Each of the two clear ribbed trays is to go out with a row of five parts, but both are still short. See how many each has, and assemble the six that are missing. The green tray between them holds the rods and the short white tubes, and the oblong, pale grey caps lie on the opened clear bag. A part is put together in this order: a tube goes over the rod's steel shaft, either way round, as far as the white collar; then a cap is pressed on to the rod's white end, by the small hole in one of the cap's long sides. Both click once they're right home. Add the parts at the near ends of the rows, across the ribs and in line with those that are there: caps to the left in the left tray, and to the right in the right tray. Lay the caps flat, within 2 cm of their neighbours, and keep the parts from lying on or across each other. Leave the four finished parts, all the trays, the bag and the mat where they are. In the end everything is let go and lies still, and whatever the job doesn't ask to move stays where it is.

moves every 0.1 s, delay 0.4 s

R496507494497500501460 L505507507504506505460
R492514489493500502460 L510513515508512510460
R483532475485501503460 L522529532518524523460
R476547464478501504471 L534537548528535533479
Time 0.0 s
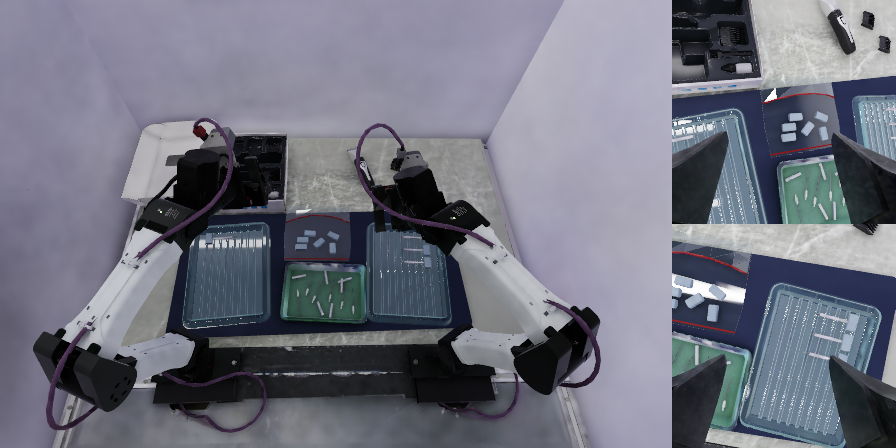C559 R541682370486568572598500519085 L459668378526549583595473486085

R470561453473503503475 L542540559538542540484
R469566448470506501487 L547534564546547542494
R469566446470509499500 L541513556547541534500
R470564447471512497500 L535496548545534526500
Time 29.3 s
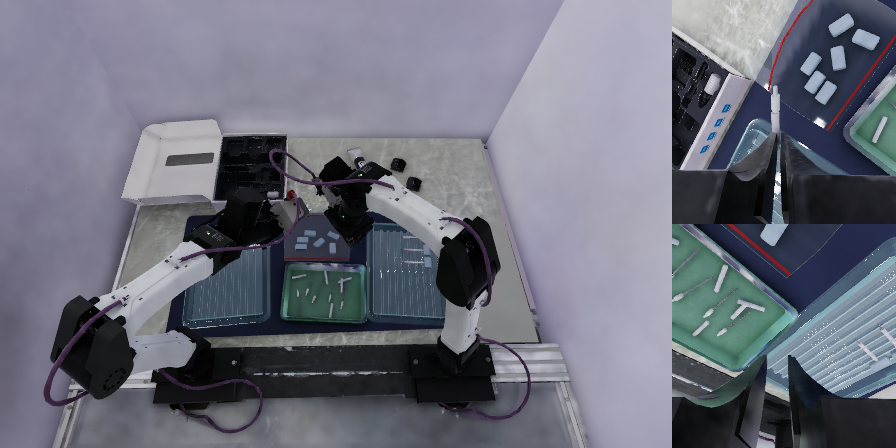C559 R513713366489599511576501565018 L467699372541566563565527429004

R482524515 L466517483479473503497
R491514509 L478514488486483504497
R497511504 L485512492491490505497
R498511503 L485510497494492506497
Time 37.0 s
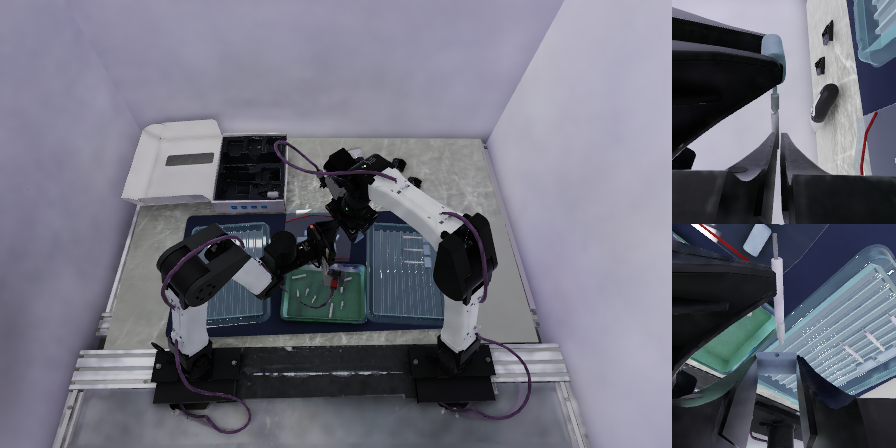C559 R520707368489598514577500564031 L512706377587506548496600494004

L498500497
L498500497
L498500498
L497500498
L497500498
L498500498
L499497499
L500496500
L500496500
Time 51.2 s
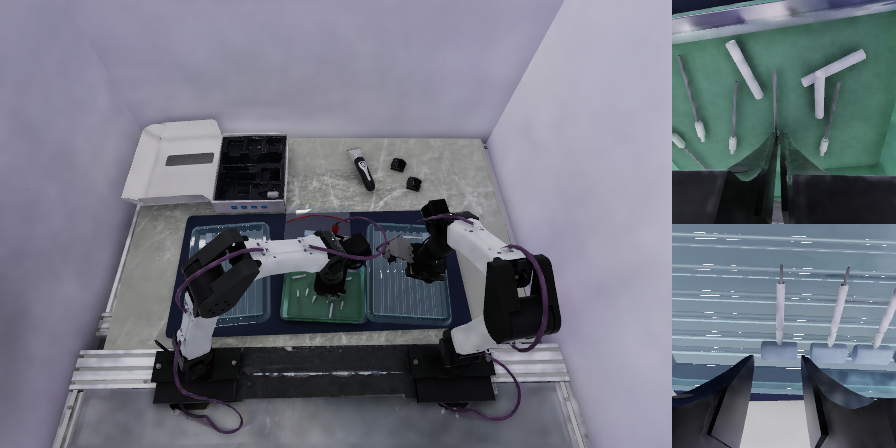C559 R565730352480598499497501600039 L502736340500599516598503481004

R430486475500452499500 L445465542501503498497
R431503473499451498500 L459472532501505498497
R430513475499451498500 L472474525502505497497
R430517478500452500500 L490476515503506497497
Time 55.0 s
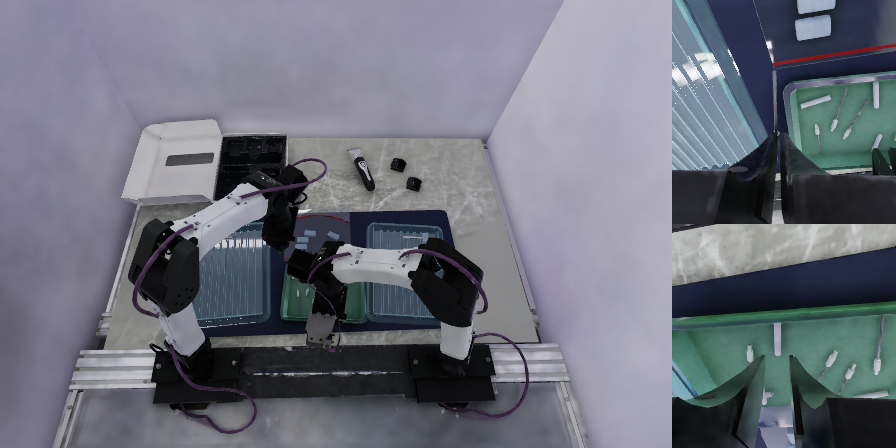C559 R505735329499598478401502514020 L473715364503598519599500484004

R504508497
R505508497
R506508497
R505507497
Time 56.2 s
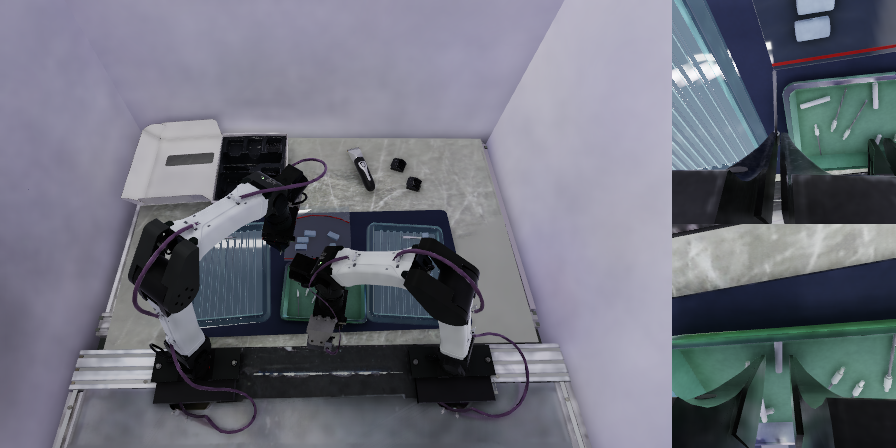C559 R505738329497598479401501515013 L473715364503598519599500484004

R505501499
R505501498
R505501498
R505496499
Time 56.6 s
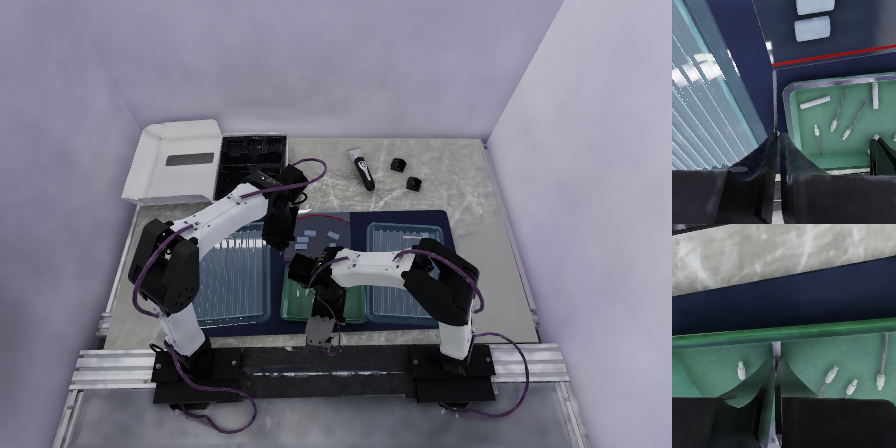C559 R504738330497598480401500515004 L473715364503598519599500484004

R505490499
R504478501500502500496 L499493494500509500497
R503466504501503503496 L498486489501518500497
R499458515504507513496 L498474483502532499497
R490451528507510524496 L498463477503544499497
R484454542511515535496 L499465480503540499497
R480462549513517541496 L500473486502531500497
R474468553516516545496 L499487492500519501497
R466465557519515549496 L498495492498512502497
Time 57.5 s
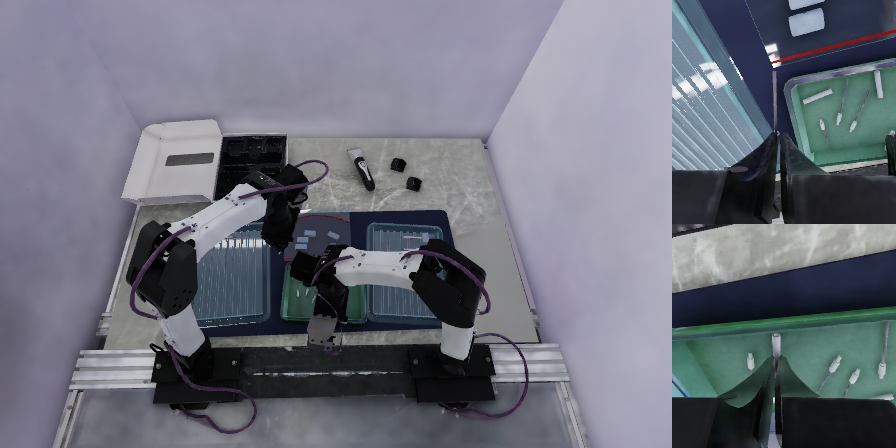C559 R505732331490598482402494519004 L473711362508598520594499465004

R460458562523513552496 L497498492498507502497
R457451565526513554496 L498498493498505501497
R456443568530511555496 L499498494498504501497
R457437570532510556496 L499498494498504501497
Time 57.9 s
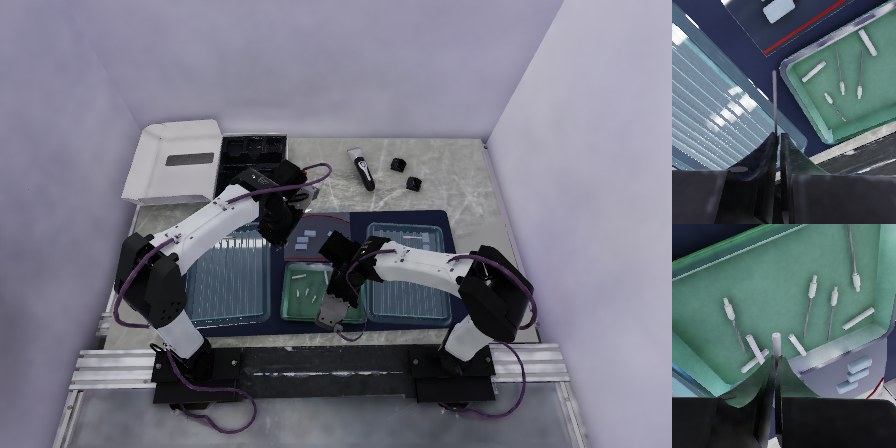C559 R506728343458591497414461534004 L474705361514597521583500445004

R458433569534509555496 L499498495499503501497
R461433568534508554496 L500499496
R465434554532506549496 L500499498
R467432541531505544496
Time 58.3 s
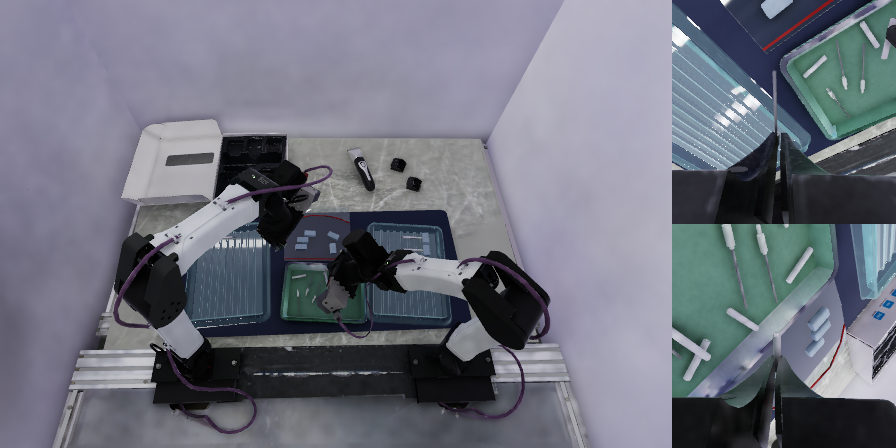C559 R500725358428566520442426534004 L474705360513597519582500442004

R473434525526503536496
R479438511521502527496
R487442506516502520496
R491452505513502515496
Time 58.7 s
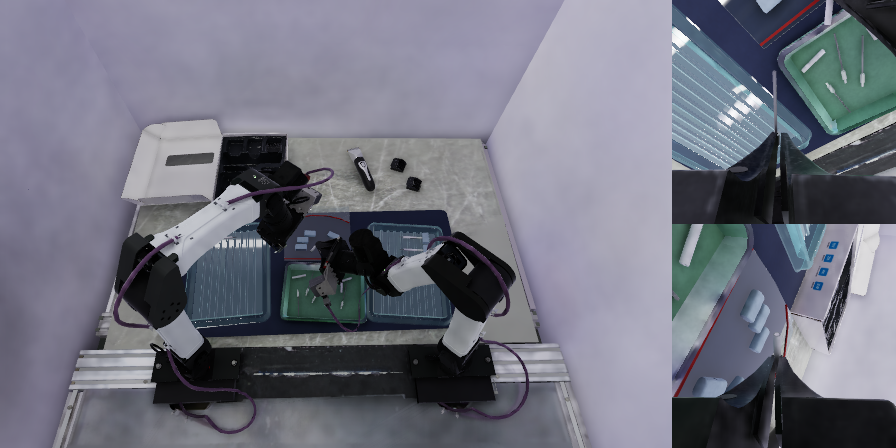C559 R492722371414536535470407523004 L474705359513598518580500441004

R496464507509502511496
R498470508508503509496
R499473507507503508496
R499474507506503507496
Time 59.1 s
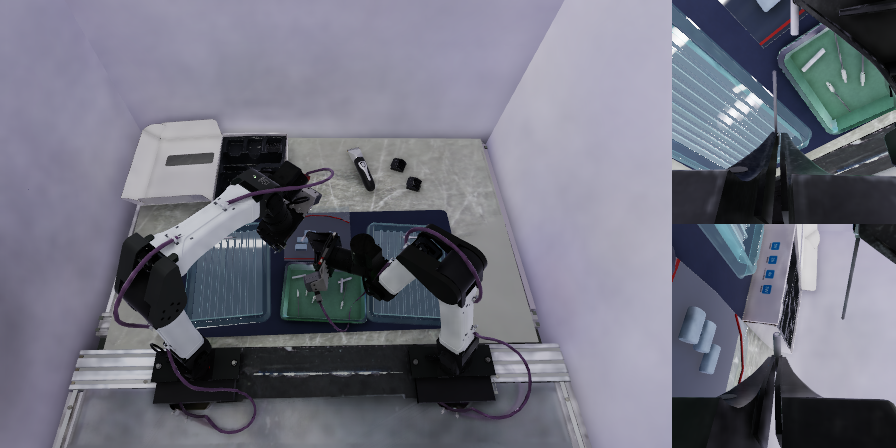C559 R487715372409517537486402512004 L474705359513598518580500441004

R499478506505502506496
R498482505504501505496
R498484504504501504496
R498487503503500503496
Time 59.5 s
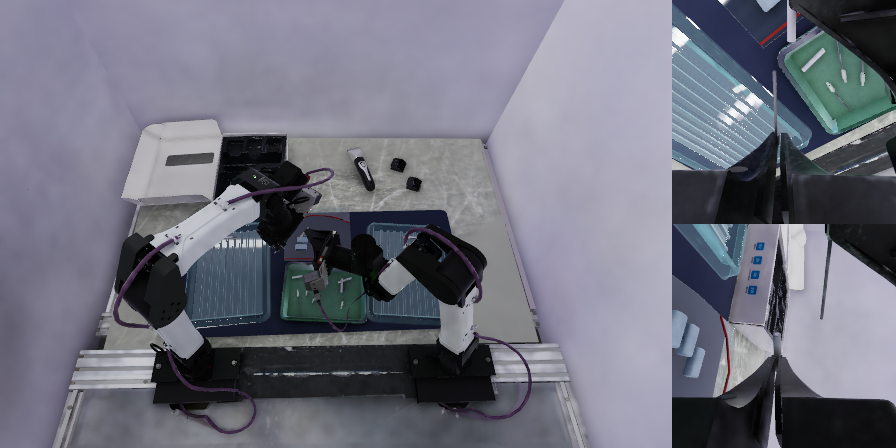C559 R487712373409513539490401509004 L474705359513598518580500441004

R498490503
R498492502
R498494502
R498496501
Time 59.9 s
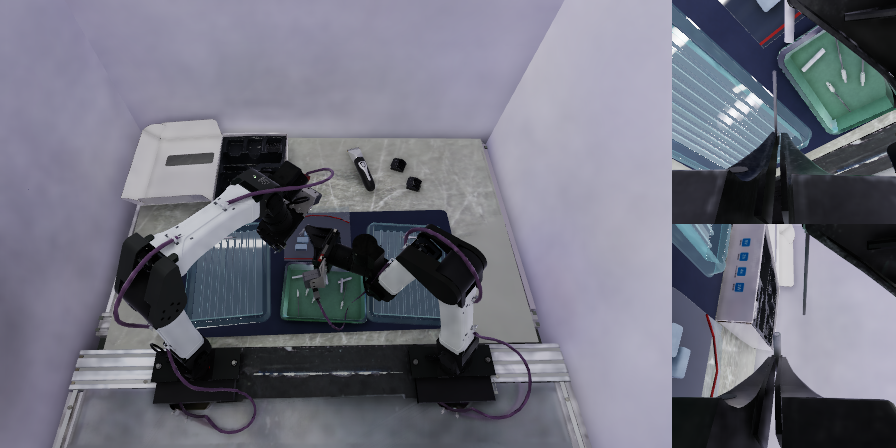C559 R487709374409510541493401507004 L474705359513598518580500441004

hold
hold
R499502499
R499502499
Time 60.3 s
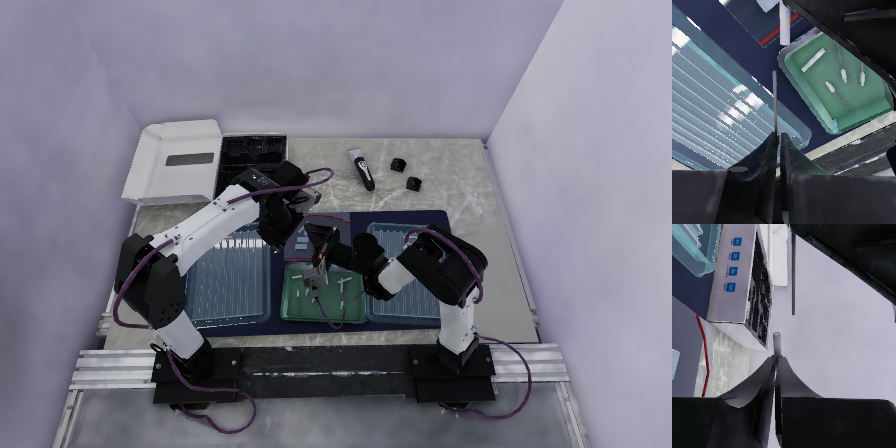C559 R486707375409507541494400505004 L474705359513597518580500441004

R499502499
R500501499
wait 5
R496497499
R492494498500499500496
R492494497
R493497496500498500496
R496502496
R498505498
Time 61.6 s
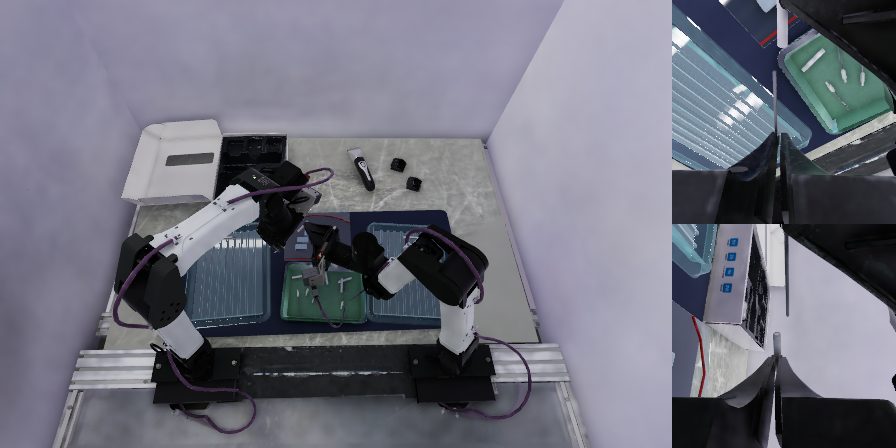C559 R486706375409507540495400505004 L474705359513597518580500441004

R498504499
R498504499
R498504499
R498503499
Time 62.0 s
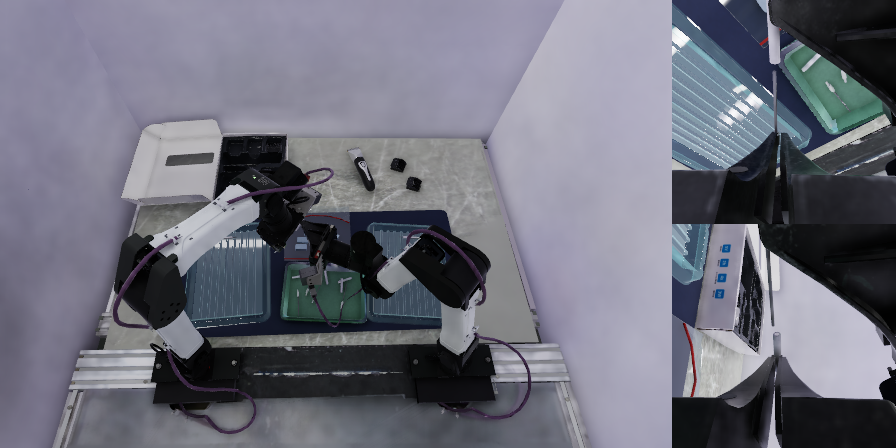C559 R484704374408506539495400504004 L474705359513597518580500441004

R499503499
R499503500
R500503500
hold
R500502500
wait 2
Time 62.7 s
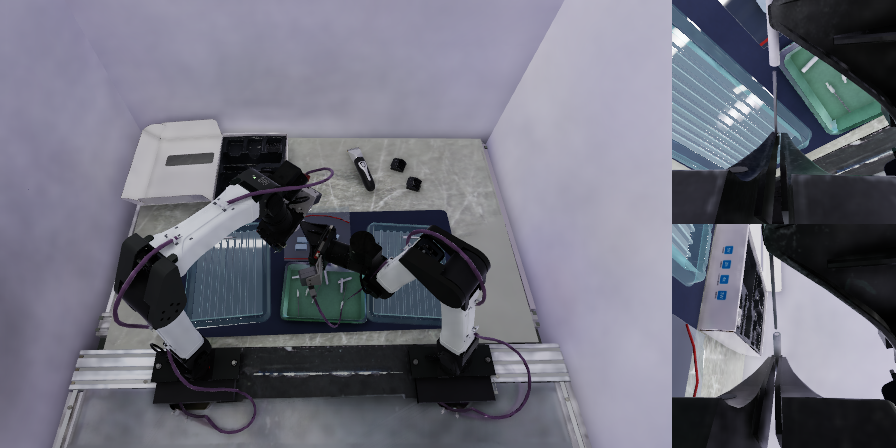C559 R484705374408507539495400505004 L474705359513597518581500441004

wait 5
R500502500498500500496
R500502500496500501496 L499500500500502500497
R498502497496499501496
R495501494497499501496
R493500492498498501496
R493500492
R497499497
R500499500
L502500501
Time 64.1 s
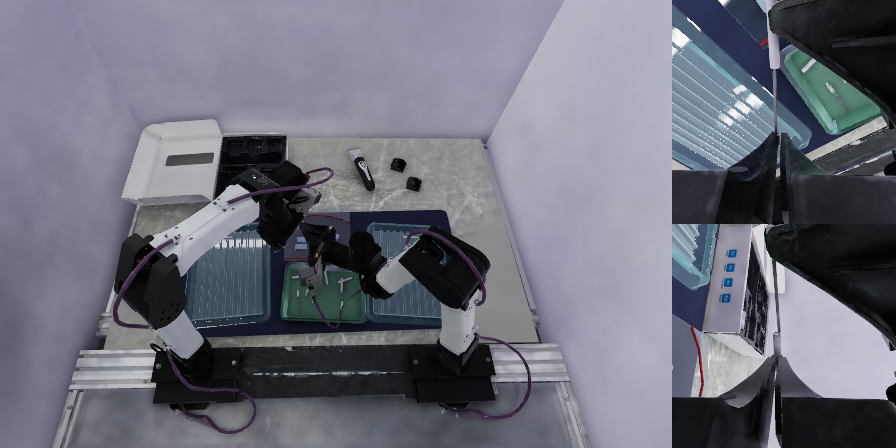C559 R483706373408507538495400507004 L474705359513598518580500441004

L502500501
L502500501
hold
L502500501
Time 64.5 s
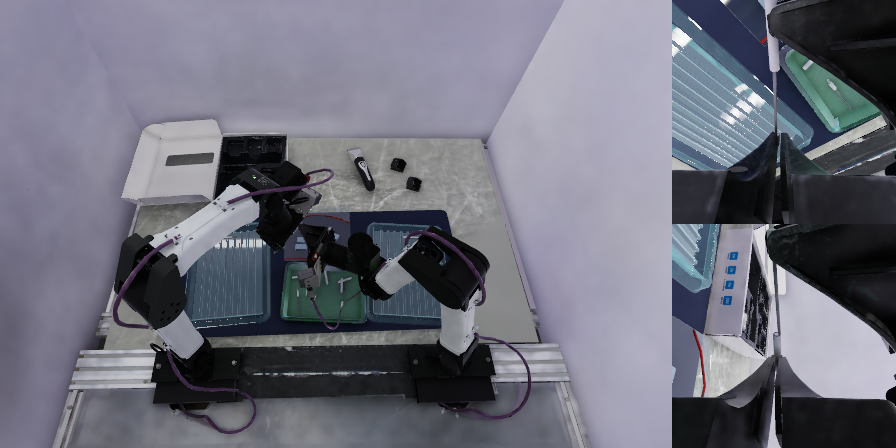C559 R483706373408507538495400507004 L473705358513598518580501439004

R499499498 L502500501
R499499498 L502500501
R499499499
hold
hold
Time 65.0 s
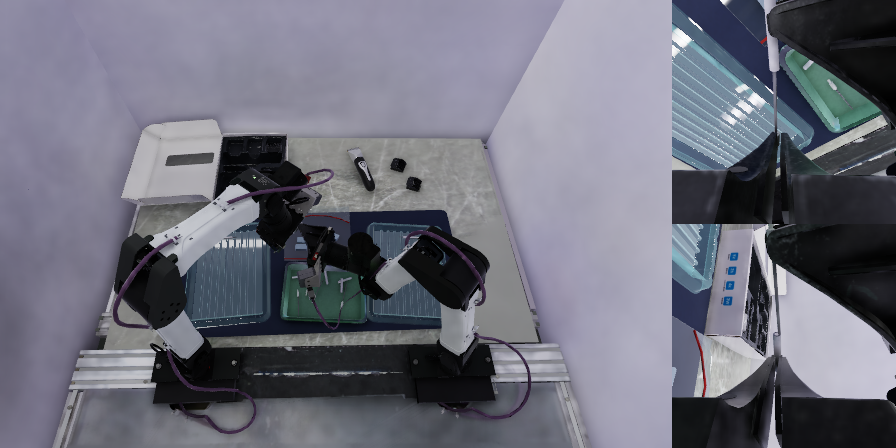C559 R483706372408507538495400508004 L473705358513598518579501439004

hold
hold
R504499505500502500496
R507499509500503500496
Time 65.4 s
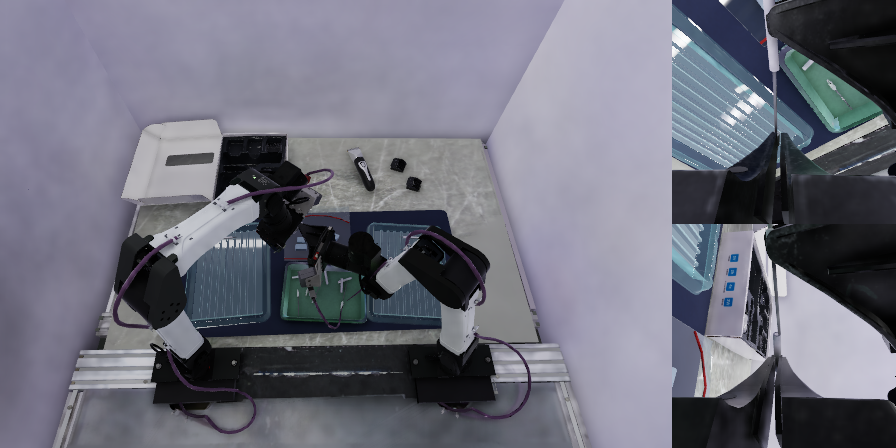C559 R483706373407507537495400508004 L473705359513598518579501439004

R509500511500504500496
R509500510500504500496
R508500509500504500496 L498500498
R507500507501504499496 L497501496
R506500506502505499496 L496501496
R504500504502505499496 L496501496
R502500502502504499496 L496501496
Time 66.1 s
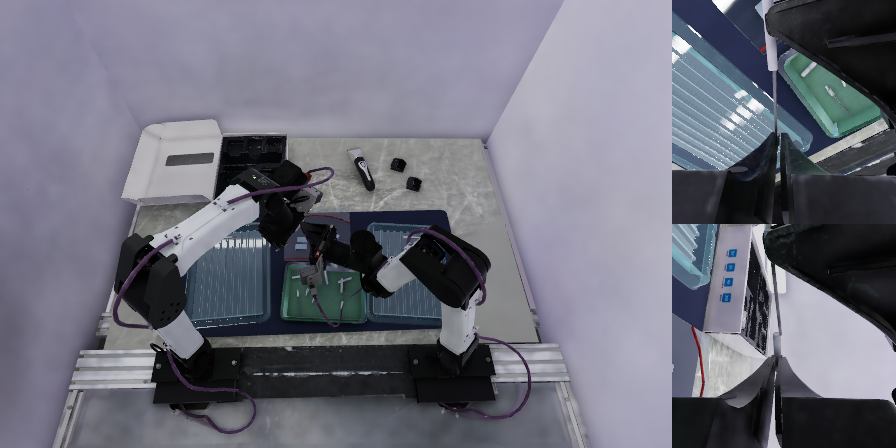C559 R484705374408507538496400508004 L475704360515597520579500439004

R500500500502503499496 L496501496
R500500499502503499496 L496501496
R501500500502503499496 L496501496
R502500501502503499496 L497501498
R503500503502504499496 L499500499
R503500503502504499496
R503500503502504499496
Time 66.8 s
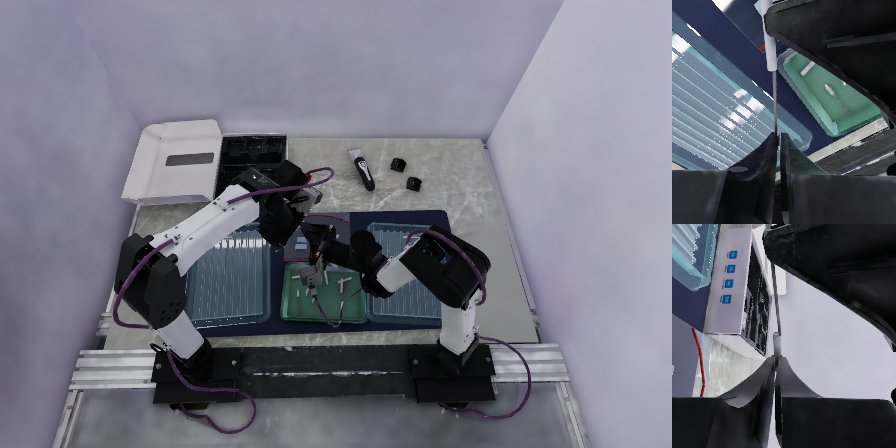C559 R484705373407507537496400508004 L474705359514597518579500439004

R504500503502504499496
R504500504502504499496
R504500504501503499496
R504500503501503499496
R503500502
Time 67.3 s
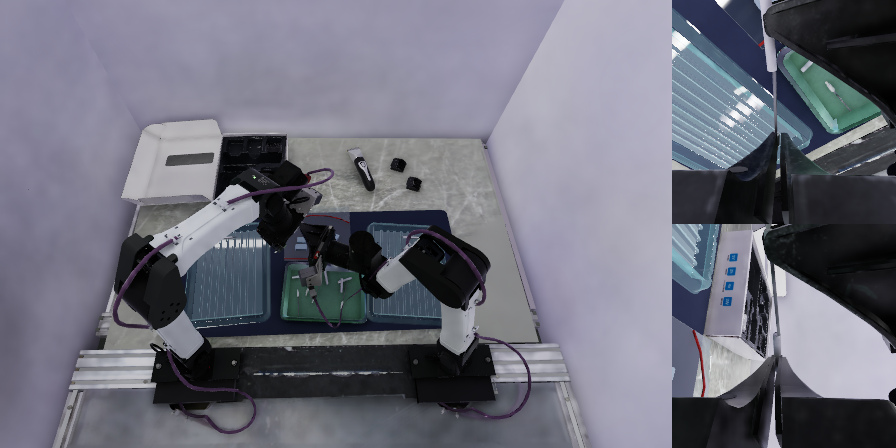C559 R483705373407507537495400508004 L474705359514597518579500439004

R502500501
hold
hold
hold
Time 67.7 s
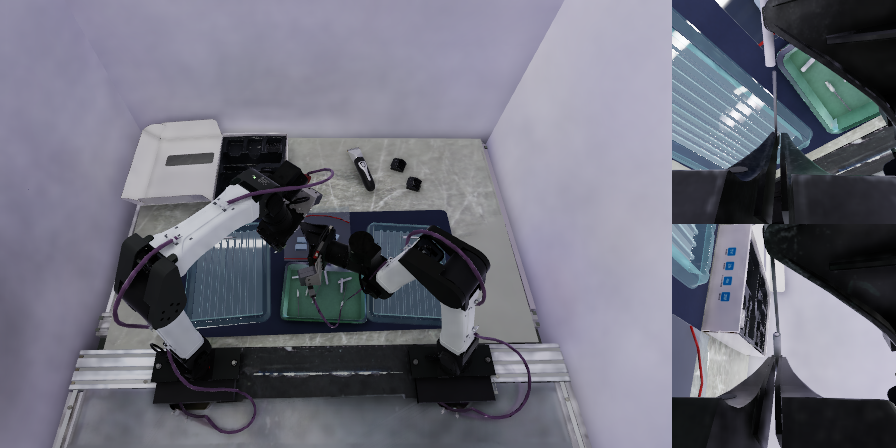C559 R484705374409507540495400507004 L474705359514597518579500439004

hold
hold
hold
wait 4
R500502499
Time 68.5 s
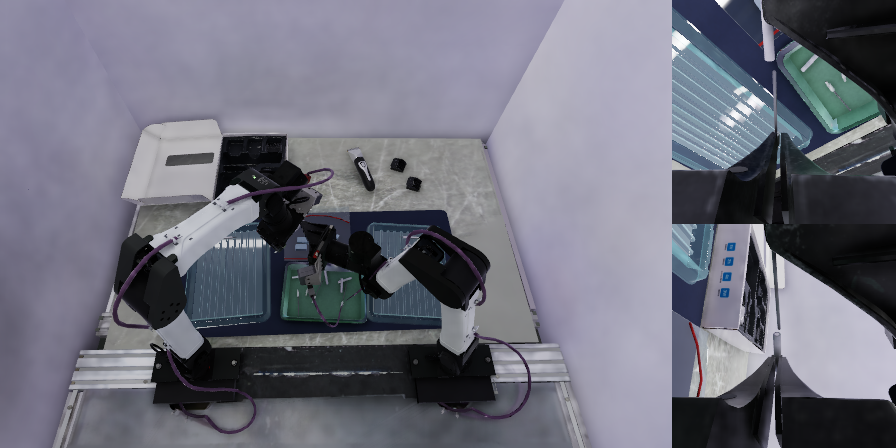C559 R484705374409508541495400507004 L474704359514597518579500439004

R500502499
R501501499501500499496 L501500500500496499497
R501500499503500498496 L502500499499492499497
R498500495503499498496 L502500499499493499497
R495499492503498499496 L502501499499495499497
R494499491502497500496 L501501500500497500497
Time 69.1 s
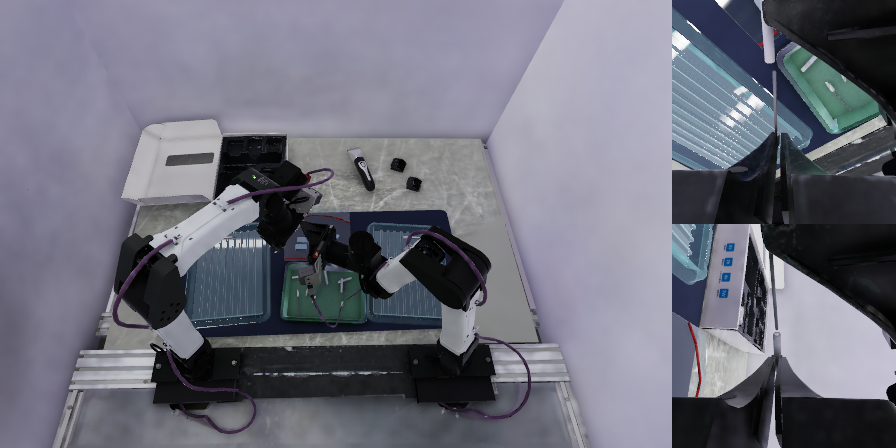C559 R484705374409507541495400506004 L474704359514597518580500439004

R494500492
R498499497
R501499500501499500496
L501500502
